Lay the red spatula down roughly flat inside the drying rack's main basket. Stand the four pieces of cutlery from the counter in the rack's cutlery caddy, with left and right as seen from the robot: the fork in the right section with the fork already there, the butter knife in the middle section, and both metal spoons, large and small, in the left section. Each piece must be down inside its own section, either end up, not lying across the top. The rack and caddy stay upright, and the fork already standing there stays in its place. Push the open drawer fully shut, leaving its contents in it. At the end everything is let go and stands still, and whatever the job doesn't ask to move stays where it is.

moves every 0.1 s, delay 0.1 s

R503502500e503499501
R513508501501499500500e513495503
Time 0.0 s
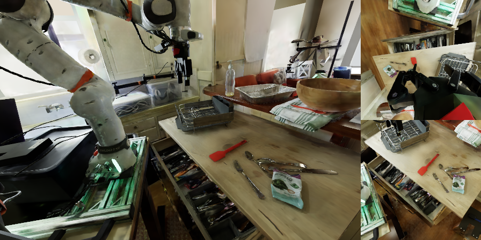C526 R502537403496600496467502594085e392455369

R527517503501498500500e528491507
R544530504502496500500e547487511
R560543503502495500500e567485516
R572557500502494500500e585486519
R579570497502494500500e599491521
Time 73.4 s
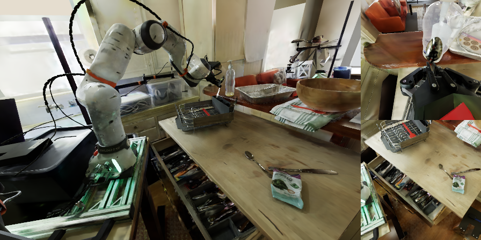C526 R574570521565568534541506409011e465484421

R497535505
R497531504
R497525503
R496519503
R497510503
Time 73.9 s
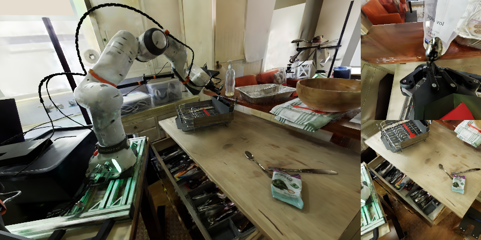C526 R573585521565568534541506409011e465491427

R498503503
R499497503501500498528
R499495502501500498528
R499495501501500498527
R499496500501501498518
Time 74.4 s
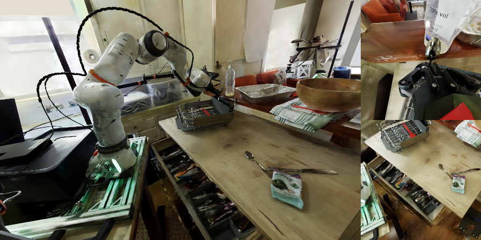C526 R573587522566567534542505409024e464493429

R492492497500501499510
R485487493
R480476490
R476464485
R476450482
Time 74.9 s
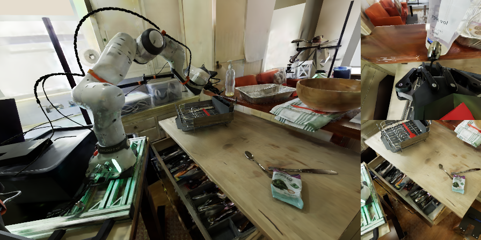C526 R571582523568564535542505409038e461491429

R477440480
R478436479498501502500
R478435480497501503500
R478437480496501504500
R478438480496500504500
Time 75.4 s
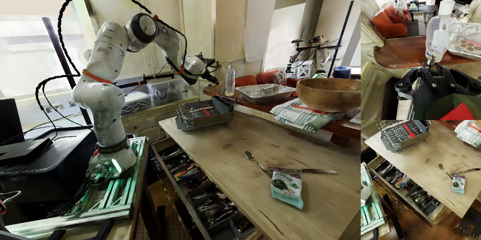C526 R567559522569562537541508409038e456478421

R480459482496500504500
R482480483495499504500
R485499485495499504500
R488508488495499504500
R490509489496500503500
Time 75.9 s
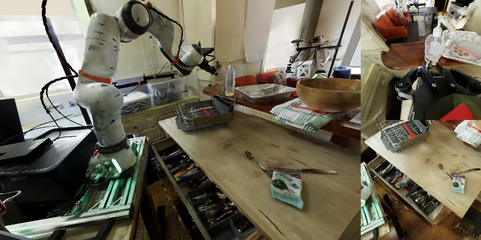C526 R565544519569563536541507409038e453469413

R491506491496500503500
R492502492497500502500
R495498494
R497497496
R499498497
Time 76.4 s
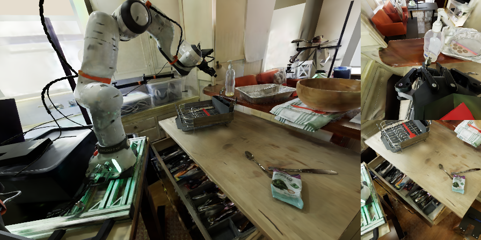C526 R562546517567566534541506409038e452468412

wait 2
R501501502
R502501502
R502501502
R502501502
R502501502
R502501502
R502501502
R502501502
R502500502
R502500502
R502500502
R502499502
R502499502
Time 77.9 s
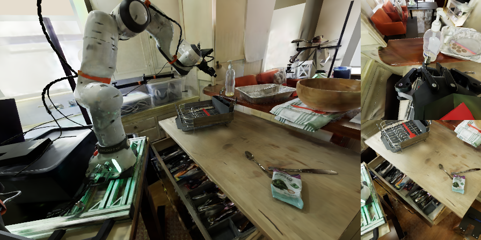C526 R562546516567566534541505409038e452468411

R502499502
hold
hold
hold
hold
